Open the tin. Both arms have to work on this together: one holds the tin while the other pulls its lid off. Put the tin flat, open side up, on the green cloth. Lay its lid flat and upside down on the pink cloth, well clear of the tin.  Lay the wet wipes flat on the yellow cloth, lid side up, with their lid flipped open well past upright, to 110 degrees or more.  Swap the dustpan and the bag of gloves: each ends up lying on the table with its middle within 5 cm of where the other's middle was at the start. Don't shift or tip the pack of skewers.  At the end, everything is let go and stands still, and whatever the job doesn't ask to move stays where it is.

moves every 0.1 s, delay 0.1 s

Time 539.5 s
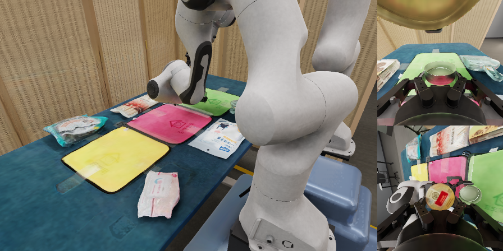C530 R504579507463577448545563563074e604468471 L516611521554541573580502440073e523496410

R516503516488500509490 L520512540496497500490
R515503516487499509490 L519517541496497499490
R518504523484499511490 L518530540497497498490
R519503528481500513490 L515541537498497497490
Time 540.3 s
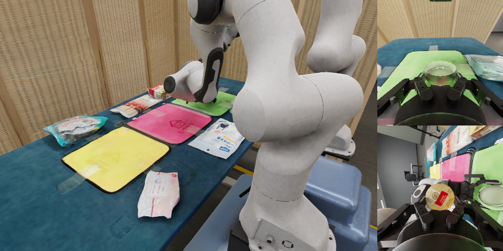C530 R517578518447544427525590536074e602475487 L527623533553548570580500440073e527505418

R518507536477499516490 L496509514502497497490
R518506535477499515490 L497504512502497498490
R518507536478498515490 L497503511502497498514
R520506535478498515490 L498505510502497498512
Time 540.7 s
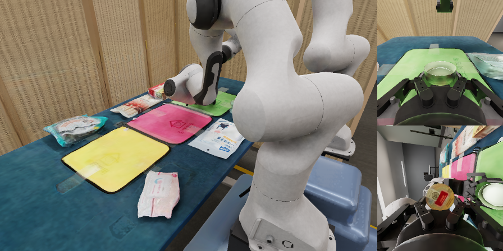C530 R524579527442516421510599513074e600485503 L526624534552547571580501440073e527507420

R513506526485498511490 L499506509502498498512
R506506517491498506490 L499506506501499498506
R499504508496498502490 L495494498
R496499501 L490480490
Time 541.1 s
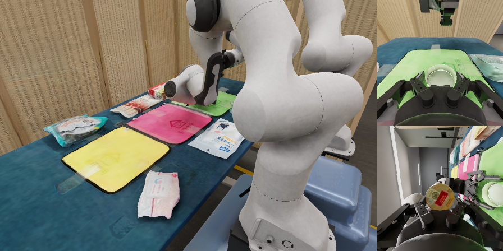C530 R528581534440500420500600500074e600494513 L526625536552546572581500442085e526508420

R496496499 L489464485504500497500
R498496500 L491452481508500495500
L497446479513501490500
L502446477516502488500
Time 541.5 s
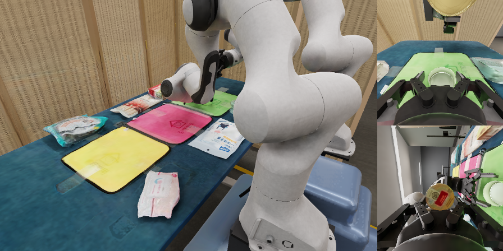C530 R527580534441499419498600500074e600495513 L521616536552539576582501443085e523506418

R501502499 L505460478512502490500
R501502499 L507466480512502490500
R502502499 L509469483512501491500
R502502499 L511469484512501491500
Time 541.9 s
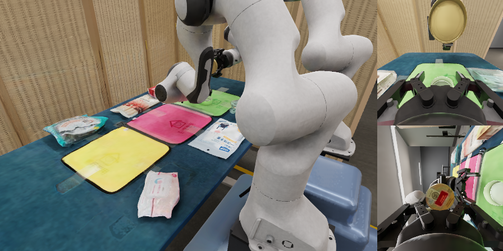C530 R527580534442499419500600499074e600495513 L520607534556522580582500443085e519503414

R502502499 L510476485508501493500
R502502499 L508478485507502494500
R502502499 L507479486506502495500
R502502499 L507479486506501495500
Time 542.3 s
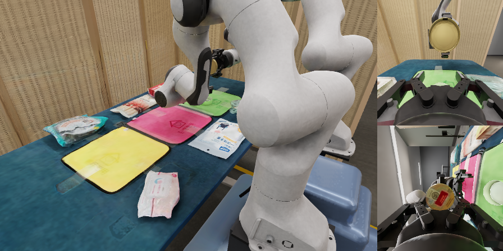C530 R527580534442500419500600499074e600495513 L521602534557512581582500443085e517503412

R501501499 L507480486506501495500
R501501499 L508481485506501495500
L508482485506502495500
L507484486505502495500
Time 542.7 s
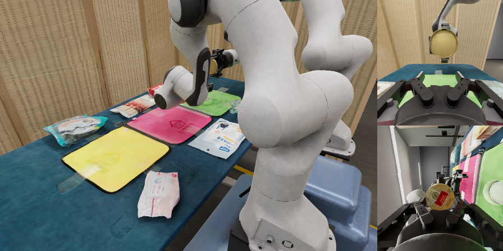C530 R527580534442500419500600500074e600495513 L521598533557504582582501443085e515503412

L507487487503501496500
L507491488502501497500
L507493488
L508494488
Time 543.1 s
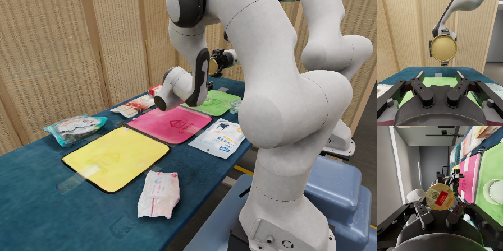C530 R527580534442500419501600500074e600495513 L521596533557501582582500443085e514503411

L507494488
L507495488
L506495489
L504495491
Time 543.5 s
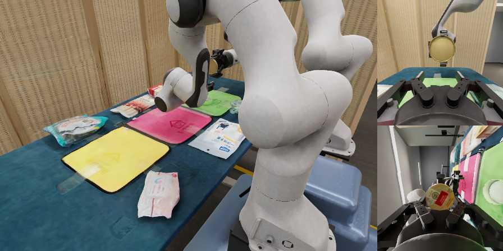C530 R527580534442500419501600500074e599495513 L523596531558499582582500442085e514503411

L502494494
L501495497
L500497499
hold
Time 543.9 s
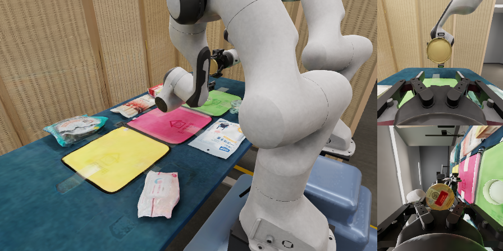C530 R527580534442500419501600500074e599495513 L523594530558499581581500442085e515501410

L499503501
L499504501
L499504502
L503500509
L508496516
L512492523
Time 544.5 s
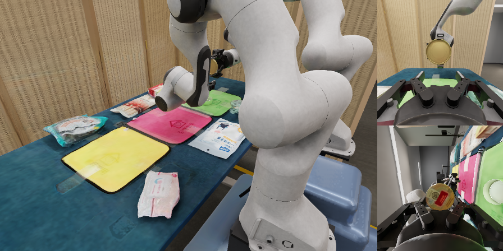C530 R527580534442500419500600500074e599495513 L524594530558499581581500442085e515500410

L516490529
L515485528
L512482524
L506477517
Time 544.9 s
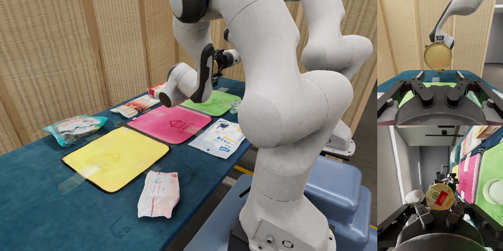C530 R527580534442500419500600500074e599495513 L528590535558498581581501442085e517500410

L502474512
L499471508
L500470506
L501479504
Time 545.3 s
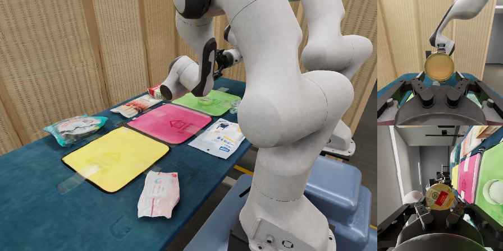C530 R527580534442500419500600500074e599495513 L527582538558498581581501442085e519497409

L503488502
L504497500497500500500
L505501500497500500500
L504502500497500500500
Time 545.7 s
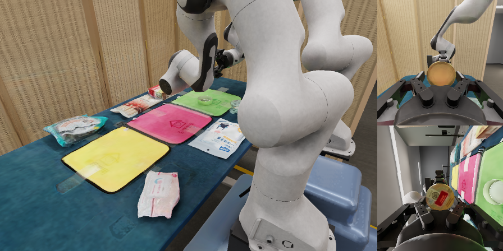C530 R527580534442500419500600500074e599495513 L527579538558498582582501442085e520495408

L504500501
L503498501
L502497501
L500498500
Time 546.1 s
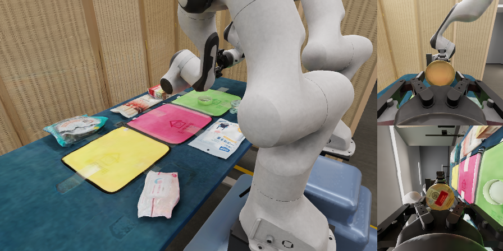C530 R527580534442500419500600500074e599495513 L528580538558500582582500442085e520495408

hold
hold
hold
L499501499500500500460
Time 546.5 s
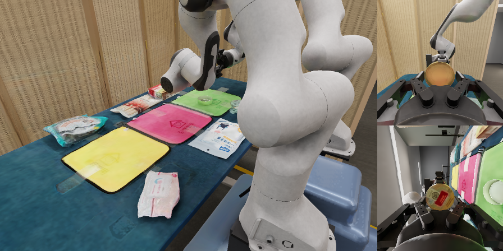C530 R527580534442500419500600500074e599495513 L529579538558500582582500442085e521494408

L499501500500500500460
L499500500500500500460
L500500500501501500460
L500500500501501500460
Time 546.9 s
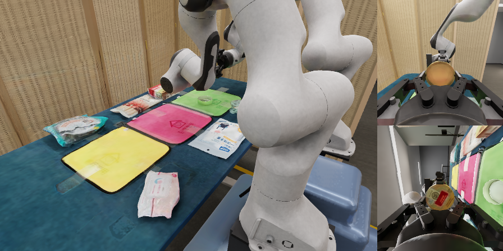C530 R527581534442500418500600500074e599495513 L528579538558501582582500442074e521494408

L500500500501501500460
hold
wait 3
R500500501500500500514
R500500501500500500511
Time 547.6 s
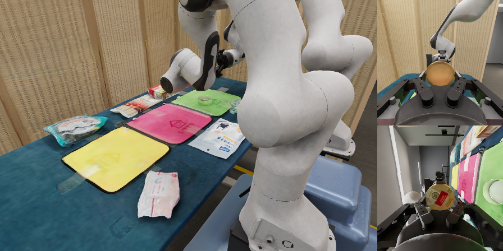C530 R527580534442500418500600500074e599495513 L528579538558500582582500442074e521494408

R500500501500500500511
R500500501500500500506
L499502501
L499502501
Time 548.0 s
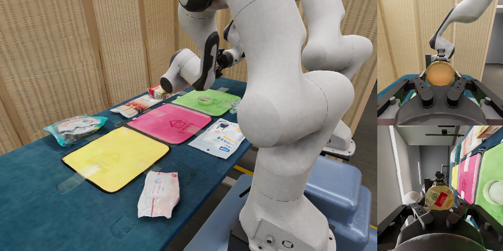C530 R527580534442500418500600500085e599495513 L529579538558500581581500442074e520494408

L499502502
L499502502
L499502502
L499501502
L499501502
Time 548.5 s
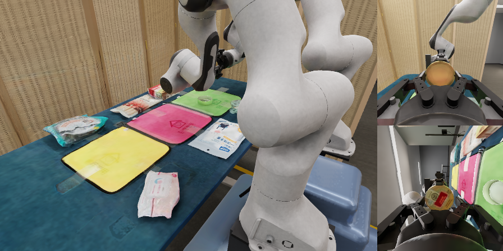C530 R527581534442500418500600500085e599496514 L528579538558500581581500442074e520495408

R507501504500503496500 L491501489
R514503508501506493500 L482501477499500501490
R517503509501507491500 L479501471
R517505501501511486500 L477504464495502506490
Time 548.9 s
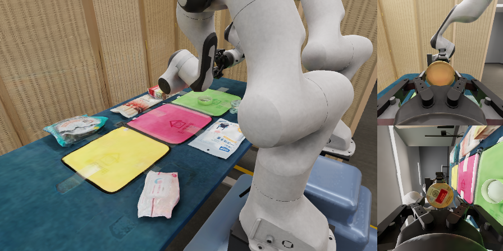C530 R529582537440501420503600500085e600495513 L525581536559501581581501441074e519494407

R515506490502514481500 L479506461492504510490
R512505479502517477500 L483505463490505514490
R511502472503519476500 L486504467488505516490
R510499469503520476500 L488504470486505517490
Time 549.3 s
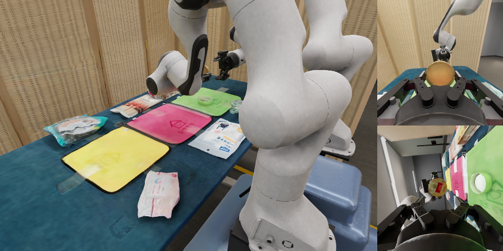C530 R533586537433514427521598500085e603489508 L517586527563513577577506436074e518493404

R509499468503521476500 L490505472486505517490
R509499469502521476495 L491507473486505517490
R510501469502522477495 L491508474486505517490
R511502470502522477495 L491509474486504517490
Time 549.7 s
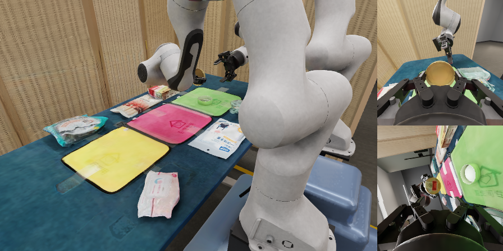C530 R535588531428532439542591497080e606477495 L512589520564533569570512429074e520489402

R513503470502522478500 L491509474486504517490
R514503470502521478500 L490508474486504517490
R514502470502521478500 L490507474486504518490
R514502471502521478500 L489507474487504518490
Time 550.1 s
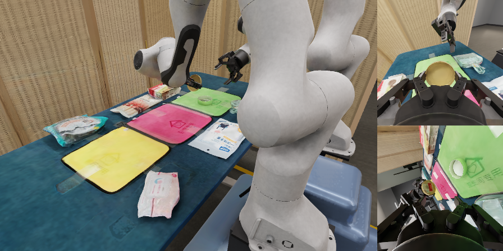C530 R538591526428550453561579490079e611470481 L508595514561553559562514423074e522487401

R514503470503521478500 L489506474487504518490
R514503470503521479500 L490506474488504517490
R515504469503521479500 L490506474488503517490
R516504470503521479500 L489506474488503517490
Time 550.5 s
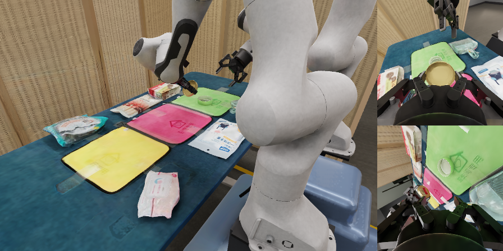C530 R541594520434567466575564480079e616465468 L503599508554569547553515417074e525486401

R517505470503521479500 L489506474488503518490
R519505471503520479495 L489505474488504518490
R520506471503520479495 L490505474488504518490
R523506472504519478495 L490504474489503518490
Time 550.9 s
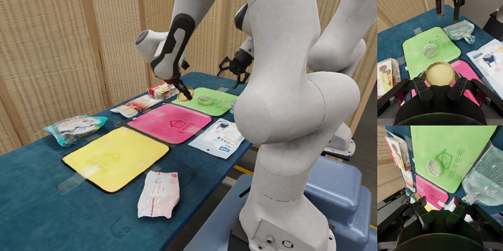C530 R543596514444580478581547466074e620464458 L498604502543584533544512411074e528485401

R524507474504518477500 L489504474489503518490
R525506475505518477500 L489504474490503517490
R525506476505518478500 L490504474490504517490
R526507478506518479500 L489504475490504517490
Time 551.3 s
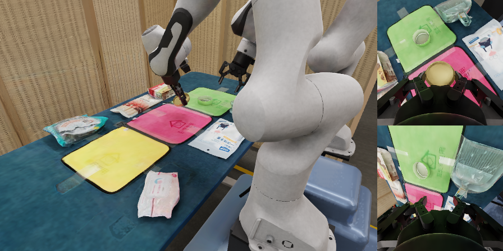C530 R545599507462592487584528453074e622463450 L493609495530593520536509407074e531484402

R528507480506518479500 L489504475490504518490
R529510483506519478500 L489506475490503518490
R530512486506519478500 L489509476491503518490
R529519487506518479500 L491515478492503516490
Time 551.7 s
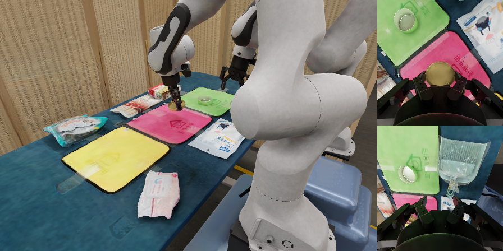C530 R549602500482598493579511440074e620464444 L487613488513599506528502404074e534484403

R528526487506517480500 L491520480494503514490
R524532492505512486500 L494523485496501509490
R519535496503508491500 L495524489498499506490
R514534500502505495500 L496521493500498504490
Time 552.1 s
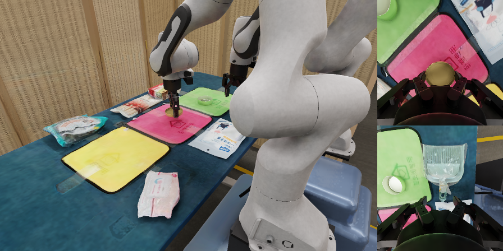C530 R553608496498600499572501431074e616465443 L485620483503600499523498403074e536486406

R510527501501504498500 L497512496501498503490
R508524501500503499500 L499508497501498503490
R506520501 L500505498502498502490
R505518501 L500504499502498502490
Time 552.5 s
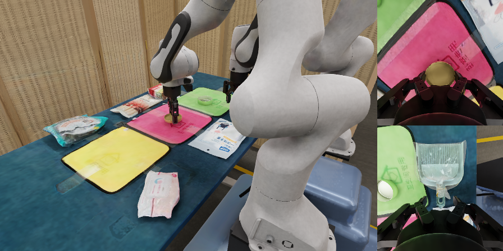C530 R555615497500600499571499430074e611465451 L484625482502600498523498403074e535488408

R504516501 L500504499502498502490
R504515500 L501505499502498501490
R504514500 L501505499502498501490
R504514500 L501505499502498501490
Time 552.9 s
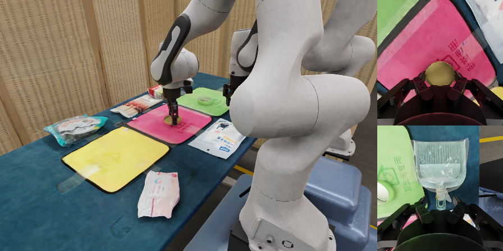C530 R555619497501600499571499430074e609465458 L484627482501600498523497403074e535489409

R504512499 L501504500503498501490
R503509498 L501501501503498501490
R503507498 L502501500503498500490
R503504498 L502501500502498500490
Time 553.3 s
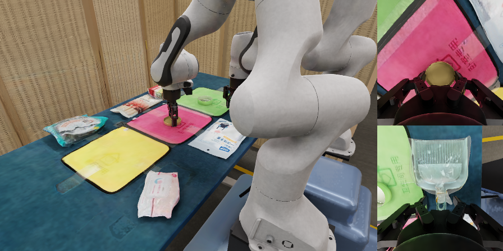C530 R555621497501600499571498429074e608466462 L483627482500600498523498403074e535490409

R502503499 L502501500502498500490
R502502499 L502501500502498500490
R502502499 L503501500502498500490
R503502499 L503501499502498500490
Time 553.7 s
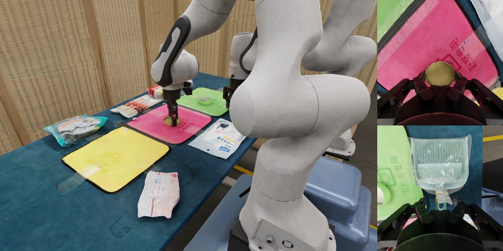C530 R555621497500600499570499429074e607466463 L483627482500600499523499403074e535490409

R504502499 L503500499
R505502498 L504500498
R505502498 L504500498
R503501499 L504500498
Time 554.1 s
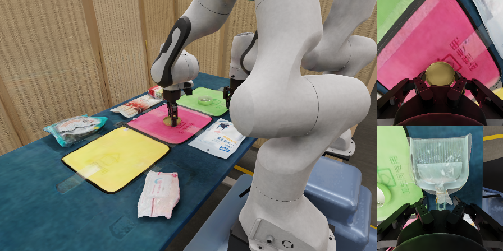C530 R555622497500600499570500429074e607466464 L483627482499600499523499403074e535490409

L504500498
L504500498
L504500498
L504500498
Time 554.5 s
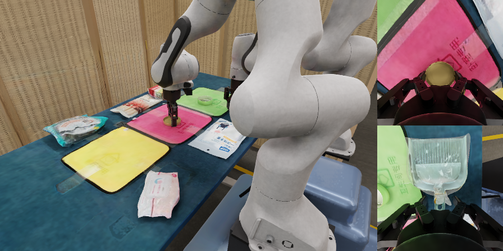C530 R556622497500600500570500429074e607466464 L483627482499600499523499403074e535490409

L504500498
L504500498
R500499501500500500460 L504500498501498499514
R500499501500500500460 L504500498501498499510
R500499501500500500460 L504500498501498499510
R500499501500500500460 L504500498501498499506
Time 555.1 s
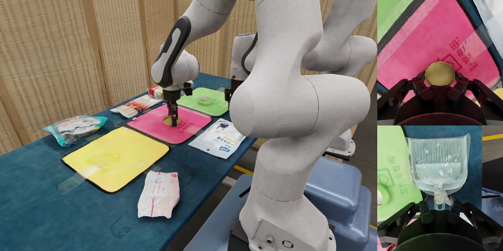C530 R556622497500600500570500429043e607466464 L483628482499600499523499403084e535490409

R500499501500500500460 L503498500
R500499501500500500470 L502496501
R500499501500500500478 L502496501
R500499501500500500478 L502496501
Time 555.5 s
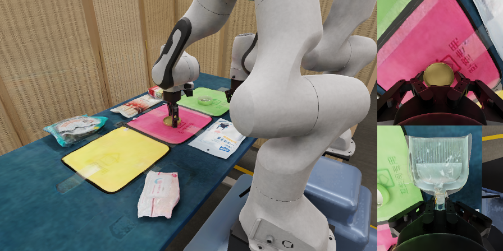C530 R556622497500600500570500429023e607466464 L484629481500600500525500403085e535490409

R500499501500500500478 L501496501
L501496501
L500496500
L500497500
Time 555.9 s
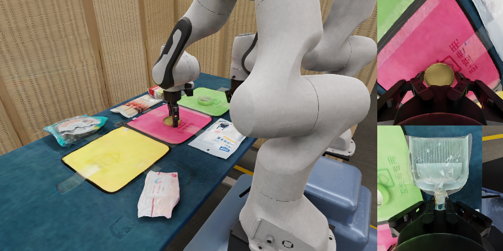C530 R556622497500600500570500428023e607466463 L484628482500600500525500403085e535489409

L500498499
R500484501 L501484498
R500469500 L501470498
R499456505 L509460491499505499500
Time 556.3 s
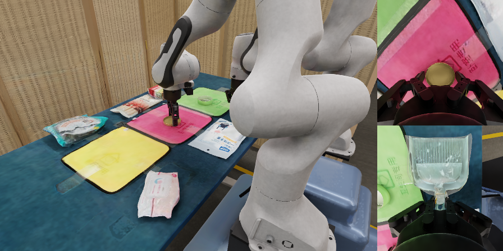C530 R556621497499600497569498427023e609465459 L484626483500600501525501403085e536487407

R497446509504498499490 L516454483498511500500
R496447522505499499490 L522463475498516501500
R498454531504499500490 L527474470497519501500
R499464535 L527485470497520501500
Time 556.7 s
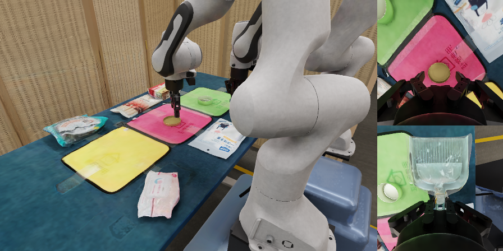C530 R555607502499600500570500429023e613465445 L489614480501600502516502401085e538481400

R499473539 L527492470497521501500
R500479542 L526494472498521501500
R500482543 L524494475499520502500
R500483545499500497490 L523493476499521502500
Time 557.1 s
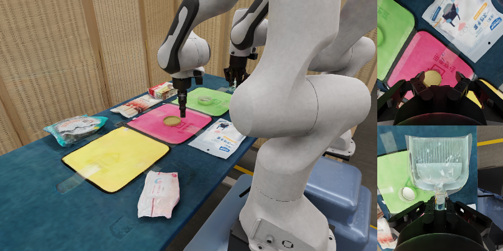C530 R554599513497600501570503428023e615465441 L497612472502600500499500400085e540475392

R498485546498500497490 L524492476500521502500
R496487544498499497490 L523491477500520502500
R496488545497499498490 L523491477500520502500
R495488547497499498490 L523490477500521503500
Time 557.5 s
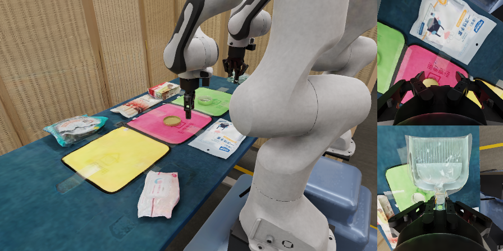C530 R553592525498600503570503428023e614464446 L505610466502600500482500402085e542471386

R496489546497499498490 L522491478500521503500
R497489547497499497490 L523491478500521502500
R497489547497499497490 L523491478501520502500
R497490545498500497490 L521491479501519502500
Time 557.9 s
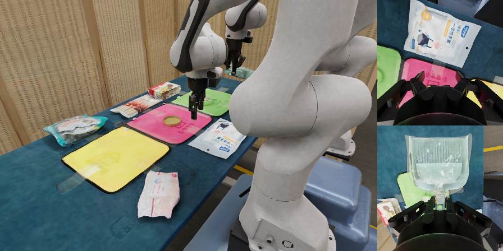C530 R551587537498600502570503428023e613464453 L512607460502600499465500406085e544468378

R498495535498500498490 L515493484501515502500
R499497530498500497490 L513494486500514502500
R501499526498499497490 L510495489500513502500
R502498524498499497490 L509496490500512502500
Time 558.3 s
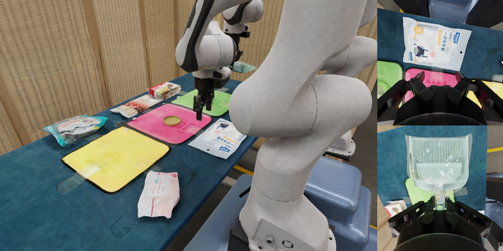C530 R550583546497600501570503428023e613464460 L517606455502600500454500411085e545466373

R502498523499500497490 L508496492500511502500
R503499522499500497490 L506496493500509502500
R504501520499499496490 L505496494500508501500
R504502518499499496490 L504497495500508501500
